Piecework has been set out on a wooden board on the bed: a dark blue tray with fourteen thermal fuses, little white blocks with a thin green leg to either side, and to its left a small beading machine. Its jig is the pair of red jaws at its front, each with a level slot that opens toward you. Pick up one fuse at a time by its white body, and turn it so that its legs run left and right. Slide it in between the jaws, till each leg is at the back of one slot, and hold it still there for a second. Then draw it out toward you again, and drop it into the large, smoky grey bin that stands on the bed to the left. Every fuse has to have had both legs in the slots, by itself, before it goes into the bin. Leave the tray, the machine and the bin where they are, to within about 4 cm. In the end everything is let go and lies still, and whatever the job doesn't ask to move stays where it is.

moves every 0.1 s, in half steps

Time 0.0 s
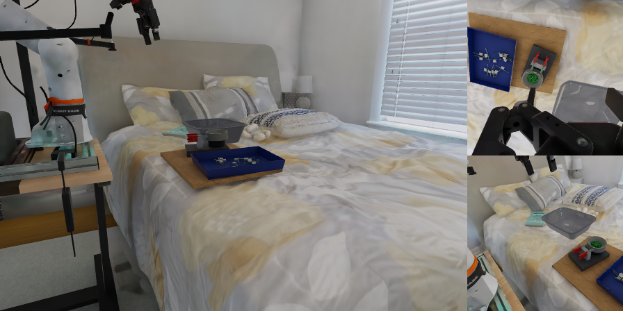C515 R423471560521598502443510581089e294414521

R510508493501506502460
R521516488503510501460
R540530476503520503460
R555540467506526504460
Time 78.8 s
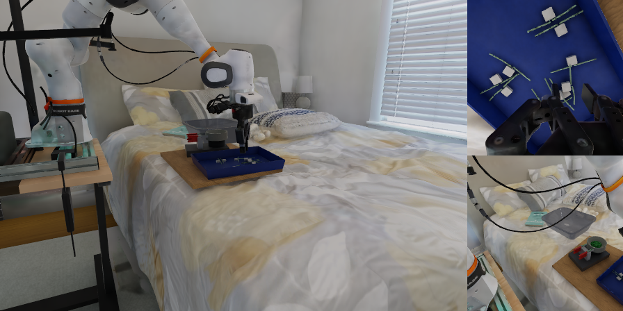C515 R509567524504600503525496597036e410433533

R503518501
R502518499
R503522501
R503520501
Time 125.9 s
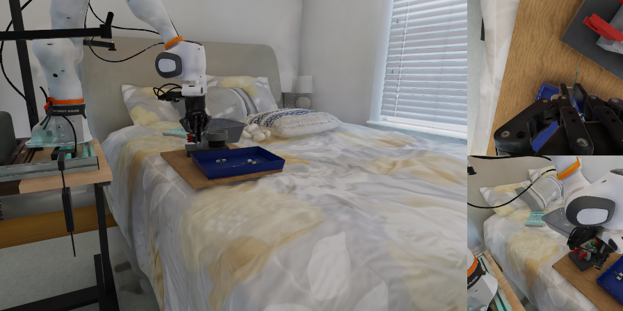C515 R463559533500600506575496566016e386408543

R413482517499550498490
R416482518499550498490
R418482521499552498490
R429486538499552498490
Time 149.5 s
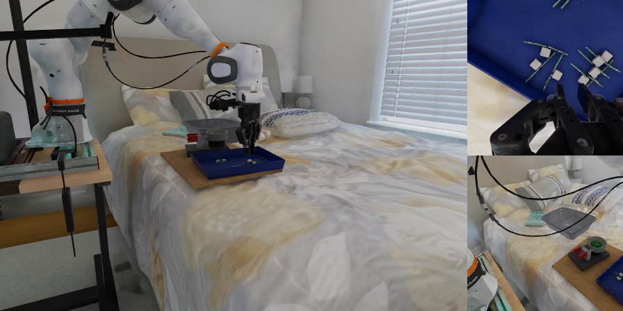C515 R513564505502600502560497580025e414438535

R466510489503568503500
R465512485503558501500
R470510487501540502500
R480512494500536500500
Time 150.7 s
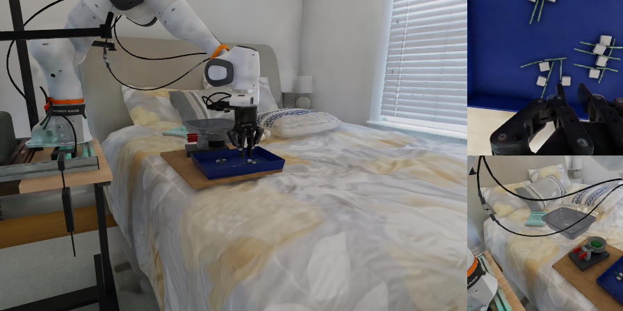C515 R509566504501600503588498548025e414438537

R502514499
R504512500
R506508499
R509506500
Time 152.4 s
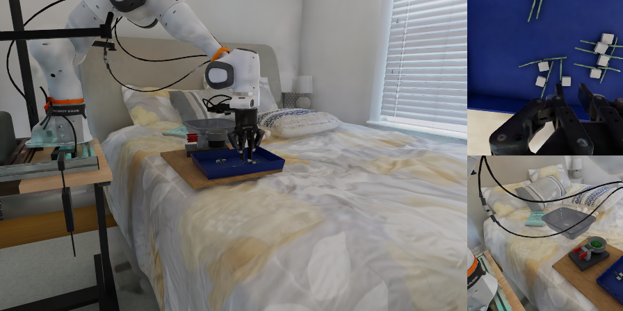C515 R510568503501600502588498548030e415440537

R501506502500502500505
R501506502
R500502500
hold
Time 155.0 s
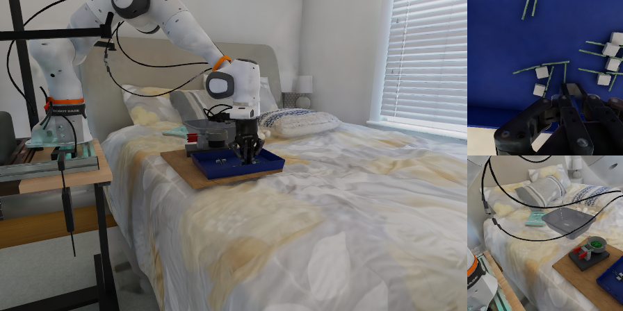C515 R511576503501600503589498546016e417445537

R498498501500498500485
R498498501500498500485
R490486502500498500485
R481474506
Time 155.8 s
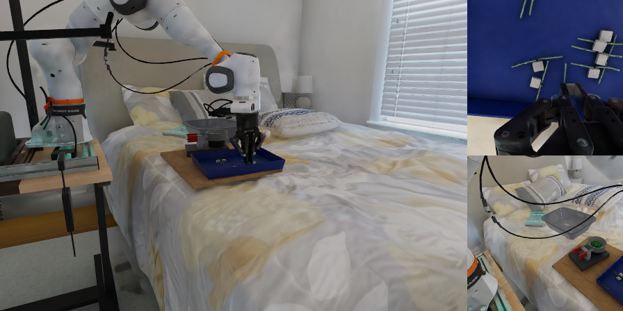C515 R512569503504600503588495547016e415441536

R469414505497458503490
R465440505495416504490
R461470502494384505490
R462488504495370504490
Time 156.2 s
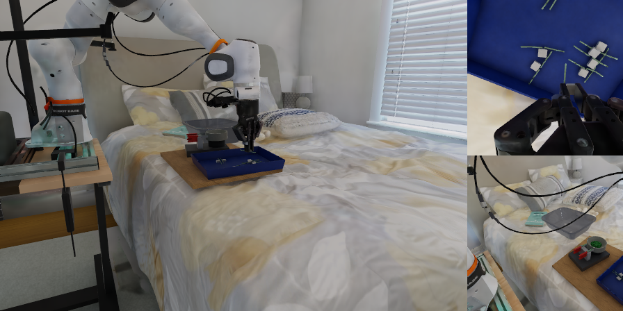C515 R512561504504600503562495578016e412435535

R467494499495362504490
R472492495495360502490
R476490495494358501490
R479488496495358498490
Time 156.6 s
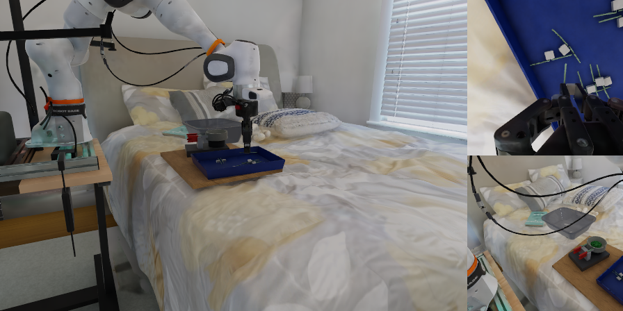C515 R511562504502600504495496600016e411434530

R462486508496390500490
R444486516496422500490
R422486526496442500490
R404484536496450500490
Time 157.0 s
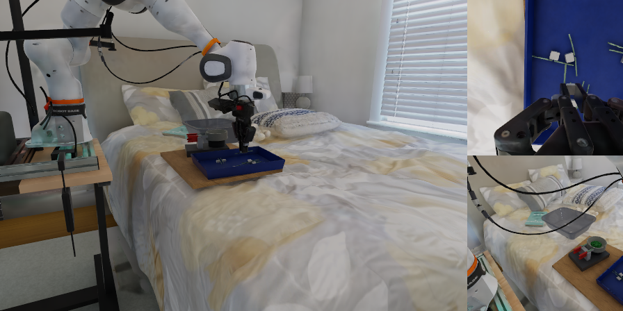C515 R507562507502600505455497589016e408431527

R392482542496450500490
R384478543496450500490
R381478542496450500490
R380476540496452500490
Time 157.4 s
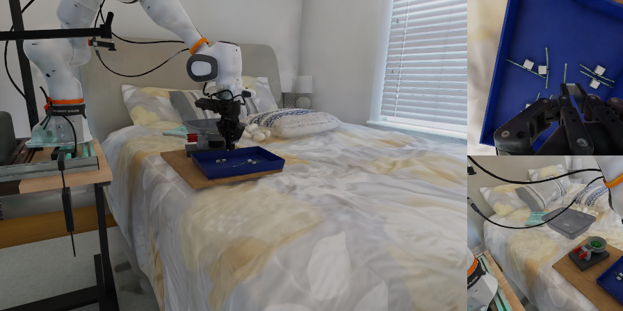C515 R495562514502600505434497575016e403424528

R381478538496452500490
R381478538496452500490
R383478537495452498490
R385478536495450498490
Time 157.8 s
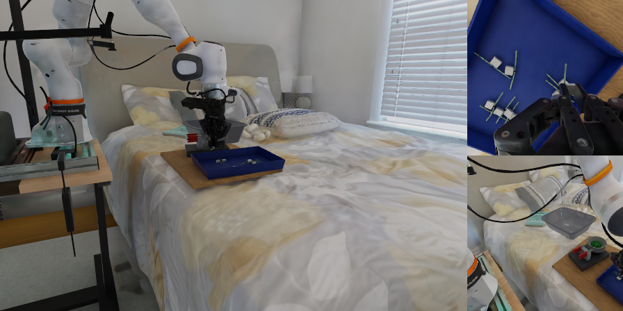C515 R481561521501600506418497557016e396416528

R385478536495450498490
R385478536497450497490
R387478535497452497490
R388478534497452497490
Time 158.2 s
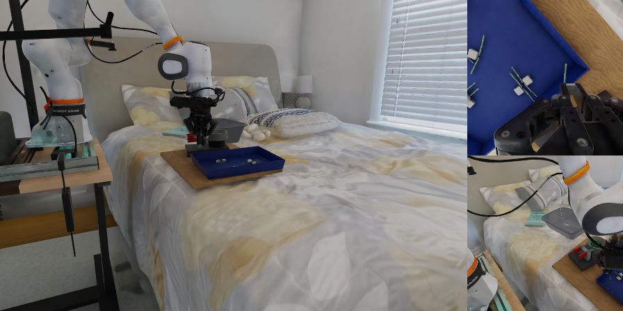C515 R468561528500600506407498536016e389411530

R390478534494452496490
R390478534494450496490
R391478535496450495490
R394478538496450495490
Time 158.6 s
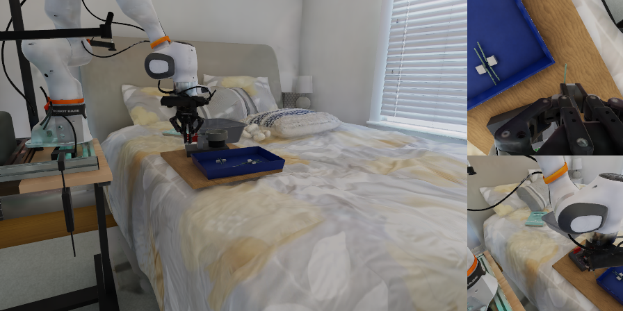C515 R454560534500600506401499511016e382406532

R405480547496452495490
R416484557496454495490
R439488569496460495490
R457492570496468495490
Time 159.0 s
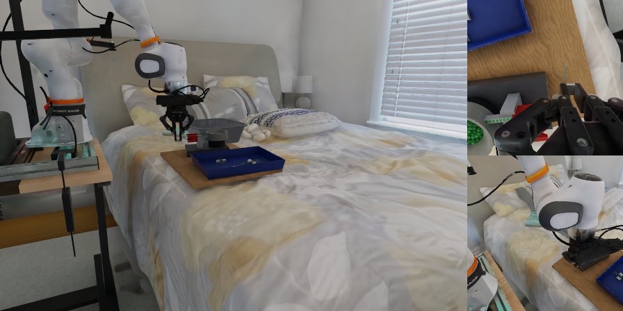C515 R444560544500600506401500489015e377403535

R469494564496476495490
R478494554497482497490
R483492536497486497490
R496494521497492497490
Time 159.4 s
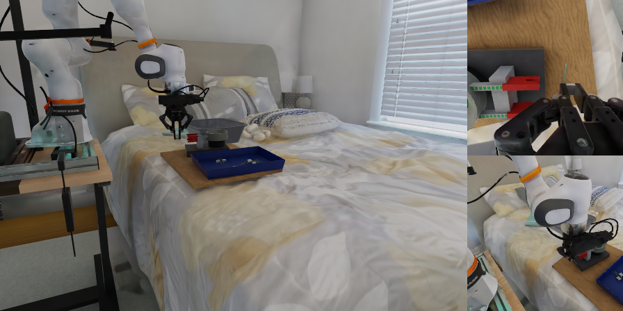C515 R442560553500600507402501480015e377403538

R506494513497496497490
R511496510
R516496511
R518498512
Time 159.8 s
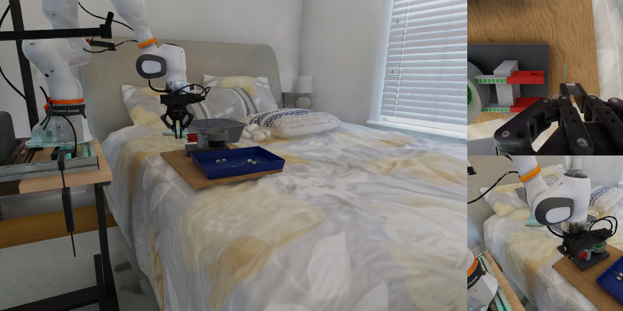C515 R444560555501600507402502478015e377403538

R516500512
R512502508
R507504506
R503504501
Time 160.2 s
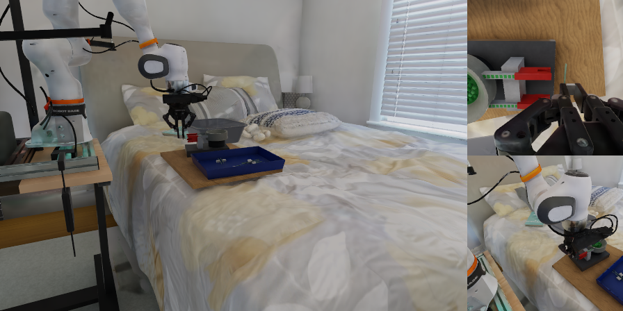C515 R445560556501600507402503478015e378403538

hold
R504504500
R507504501
R507504501
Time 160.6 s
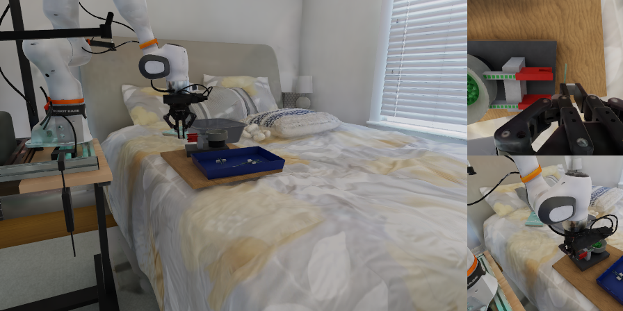C515 R446560556501600506402502478015e378404538

R505506502
R504504498
R502504499
hold
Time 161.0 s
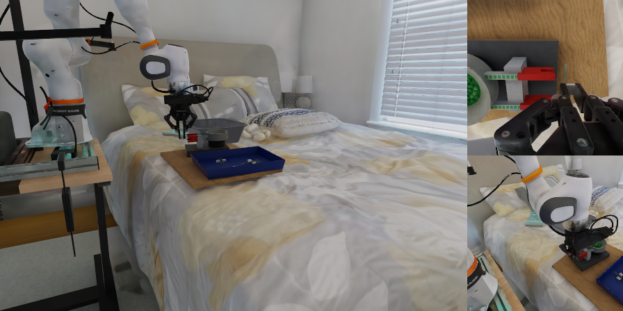C515 R446560557501600506402502478015e379404538

hold
hold
hold
hold
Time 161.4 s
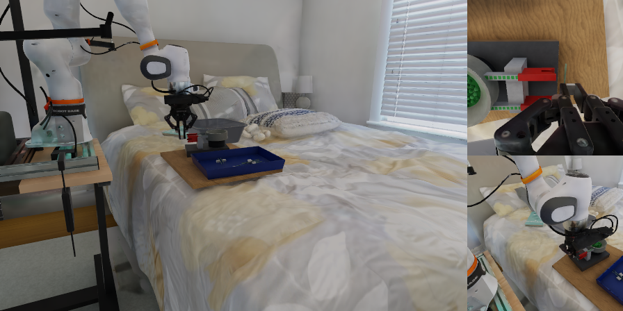C515 R447561557501600505402502479015e379404538

hold
hold
R504500500
R510502502
R512502503
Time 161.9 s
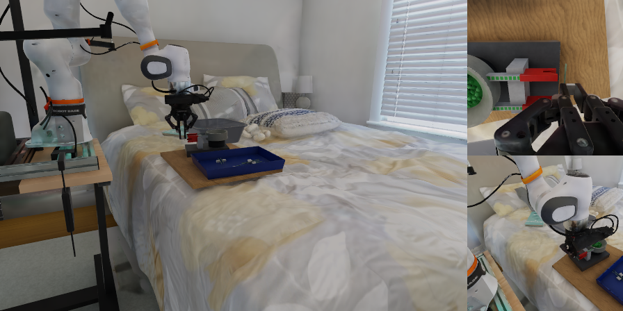C515 R447561557501600505402502479015e380404538

R516502506
R518502505
R520502504
R520502504
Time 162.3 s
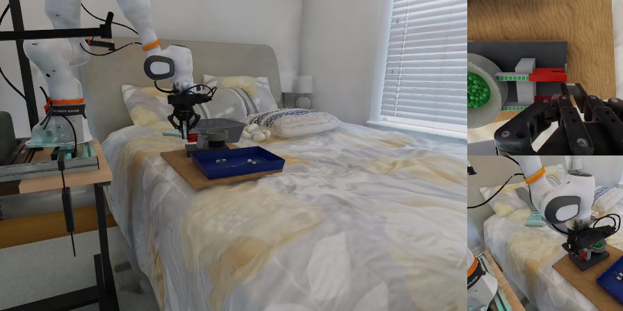C515 R450561557501600505402502479015e381405538

R520502504
R518502505
R515502504
R512500503
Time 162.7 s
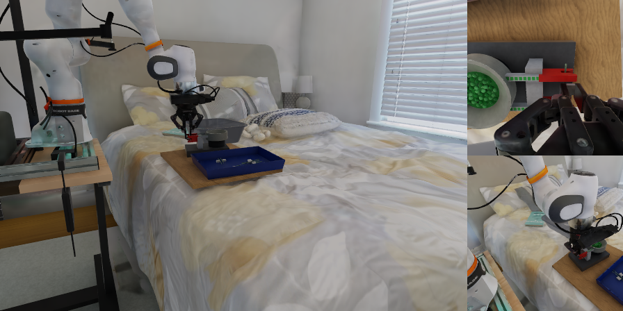C515 R453561558501600505402502479015e383406538

R508500503
hold
hold
hold
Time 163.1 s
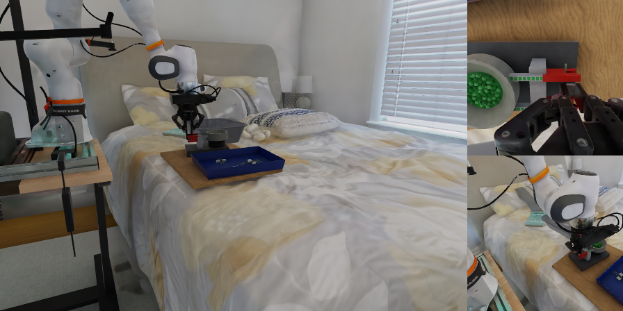C515 R454561558501600505402502479015e383406538

hold
hold
hold
hold
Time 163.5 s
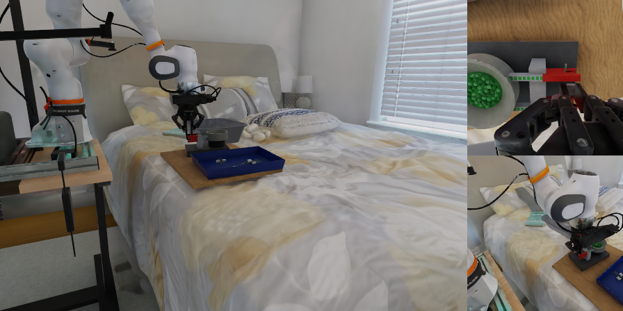C515 R453561558501600505402502479015e383406538

hold
hold
hold
hold
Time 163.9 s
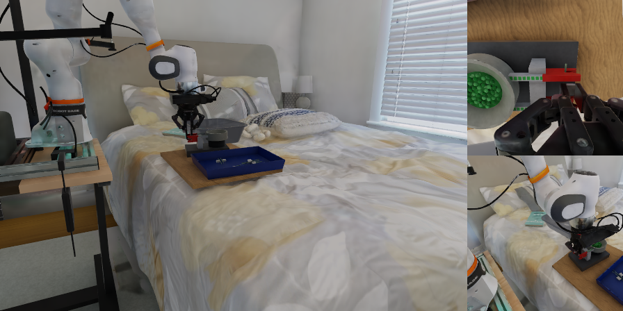C515 R453561558501600505402502479015e383406538

hold
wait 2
R488502497
R476502495
R457502491
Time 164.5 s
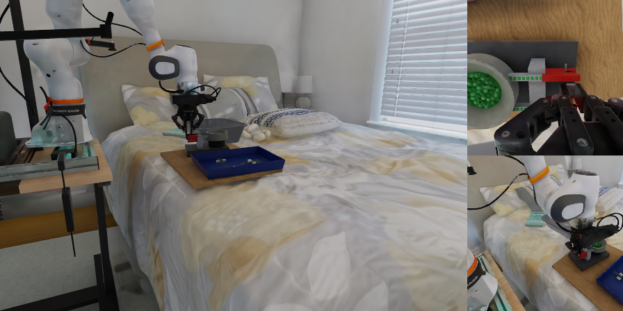C515 R453561558500600505402502479015e383406538

R439502486
R413498482
R394494479
R402466487
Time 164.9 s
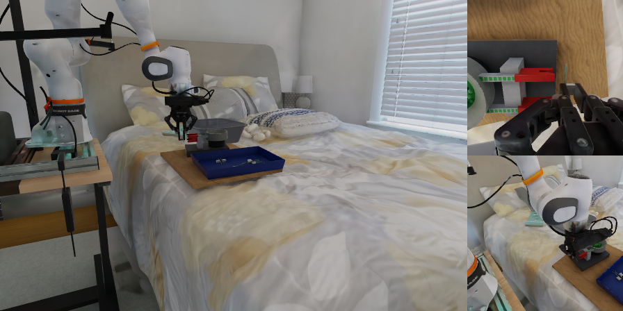C515 R444562557498600505402499479015e379404539

R425434494
R459412512499498492490
R479402522497496493490
R498422540495496494490
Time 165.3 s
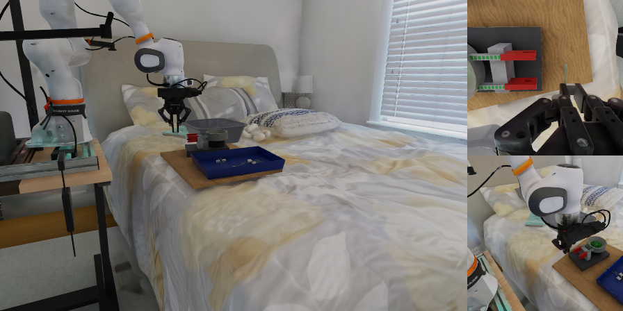C515 R440553560499600505402500479015e369400542

R514444555496498495490
R523468566
R532482576
R540492581498500501490
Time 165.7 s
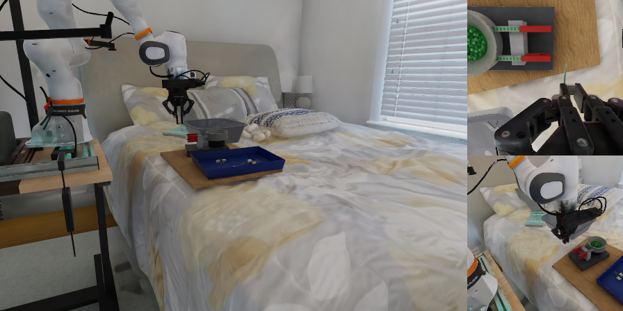C515 R443547570501600503402502478015e365399545

R544500579
R548504584
R550506587499502503490
R549506585
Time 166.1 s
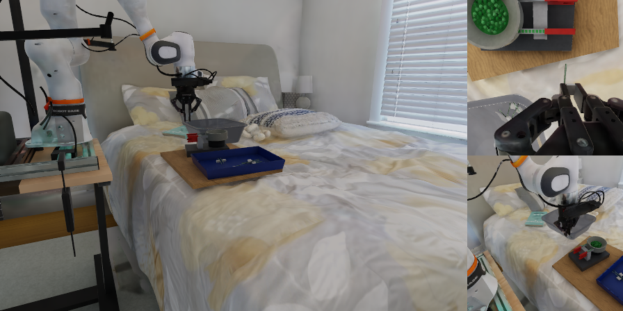C515 R449546582501600502402502478015e372401546

R550506587
R552506586
R550506583
R552510582499500503490
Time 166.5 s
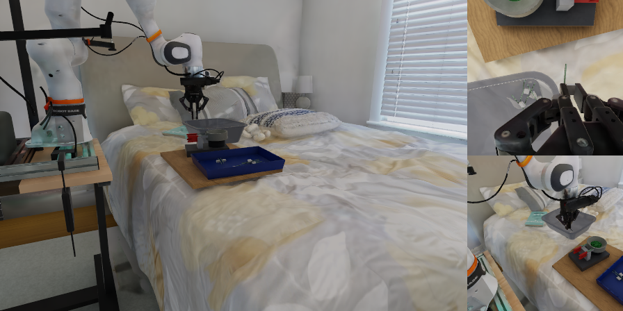C515 R456546595501600501402501478015e379404548

R555512583
R554512581
R554516581
R554520581499500503490
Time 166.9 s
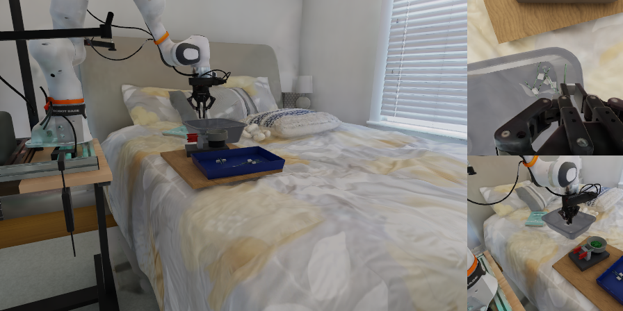C515 R463547607501600500402501478015e387409551

R551522576499500503514
R549524575499500503513
R539516539501500502513
R532506503
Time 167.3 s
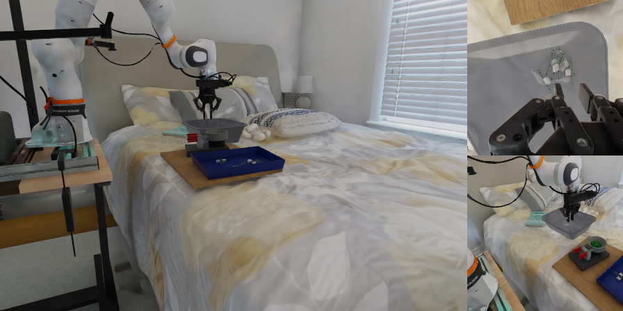C515 R468549616500600500402500478029e393415555

R527494462
R526484436
R524480417
R521478405
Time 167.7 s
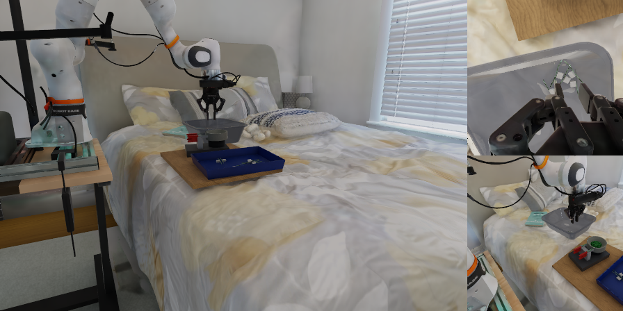C515 R473549608500600499402500480029e394415552

R515478401
R508482400
R502484401
R500486406
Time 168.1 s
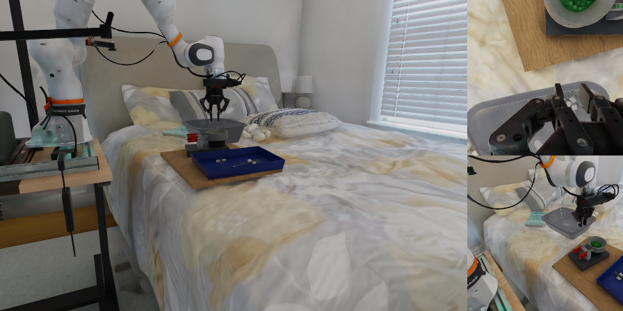C515 R478548593500600498402499479029e394414547

R500488406
R500488408506498499500
R501488410506498499500
R503488409508498499500
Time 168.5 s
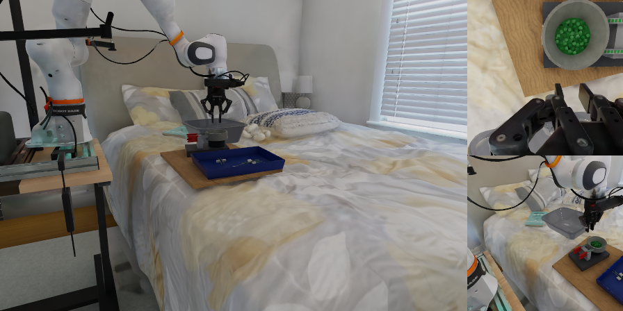C515 R480548579499600497402498480029e393413543

R506490410507498497500
R505490412507498497500
R507492413507498497500
R507492413507498497500
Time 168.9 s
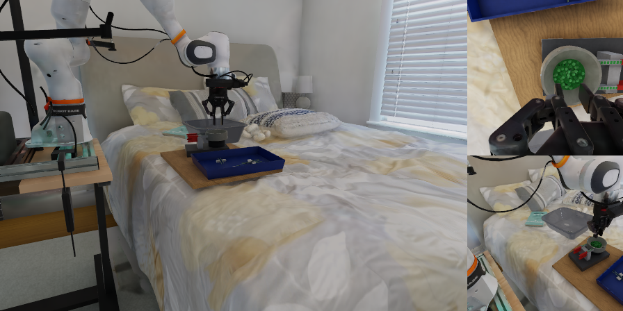C515 R483548564499600497402498480029e392413539

R509492417509498496500
R511492416509498496500
R513492416509498496500
R515492417506498495500
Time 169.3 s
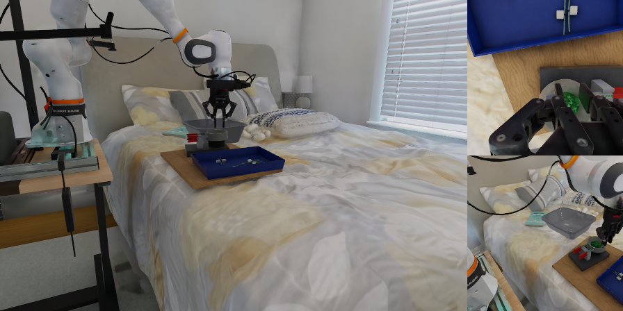C515 R485548550498600498402498480029e392413534

R520496417506498495500
R522502418508498494500
R521506420509498496500
R524516421509498496500
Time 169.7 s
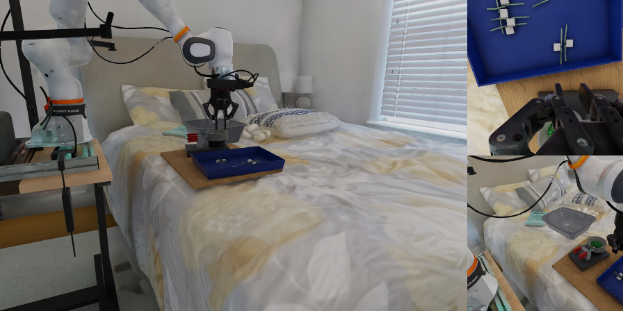C515 R487548536499600497402498480029e392413530

R528526420509498496500
R528530424509496496500
R529534423509496496500
R531536423509498496500
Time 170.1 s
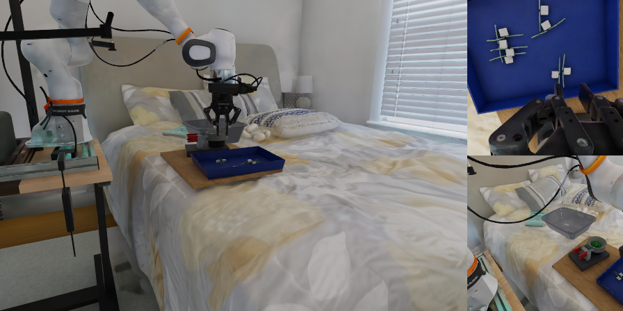C515 R489551523498600497402498480029e394416526

R531536423511498495500
R533538422510498493500
R534538419510498493500
R533538422508498494500
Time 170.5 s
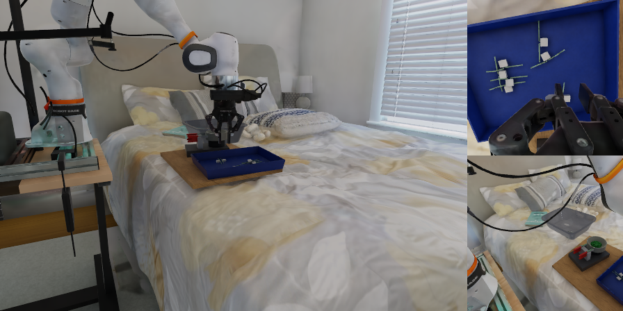C515 R491556509499600498402498480029e398421520

R537538431508498494500
R536538442508498494500
R535534456508498494500
R528526474508498494500
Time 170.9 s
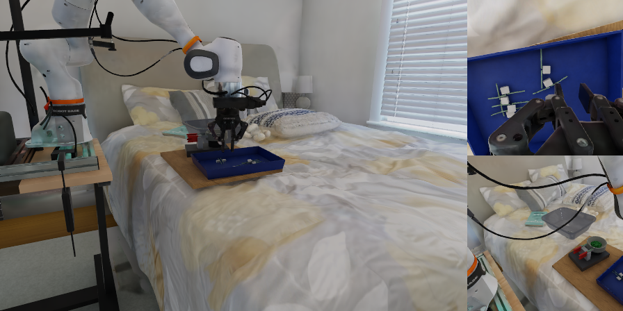C515 R495561500499600499402499480029e401426516

R530524489508498494500
R530524498507498497500
R529524502507498497500
R528524503507498497500
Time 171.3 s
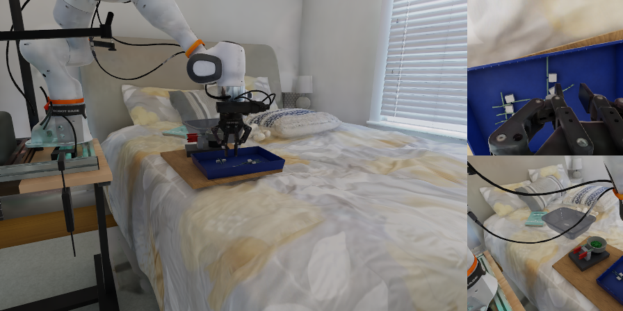C515 R497564498500600499402500481029e403429514

R524522505507496497500
R522520505505496498500
R518514505505496498500
R514508507505498498500
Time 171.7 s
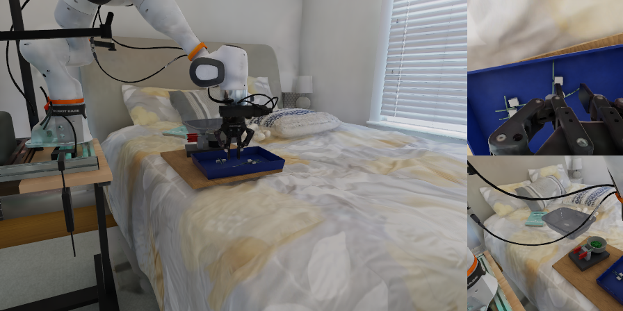C515 R500566498500600500402500480029e405432514

R509504505505498498500
R506502504505498498500
R508506503
R511510504
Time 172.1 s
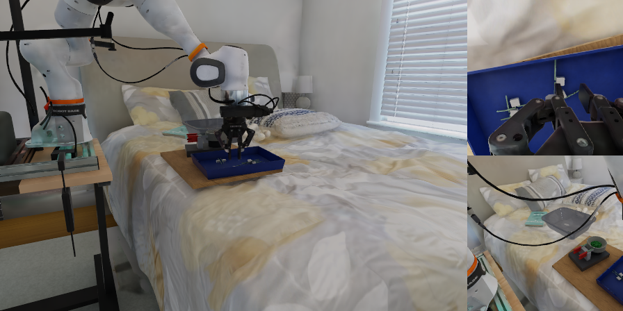C515 R500566498500600500402500480029e405432514

R511512504
R509512505
R507508506
R507506506
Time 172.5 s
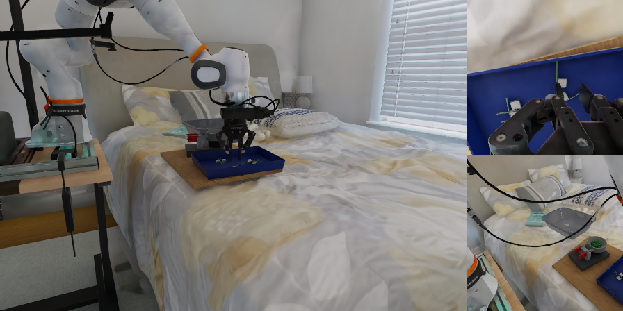C515 R501568498500600500402500480029e406433514

R507502506
R507502506
R504502505
R503502503
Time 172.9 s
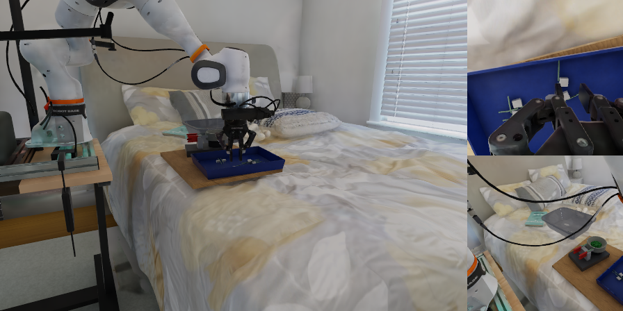C515 R501568499501600502402501479029e406434513

hold
hold
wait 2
R504508500
R506518499
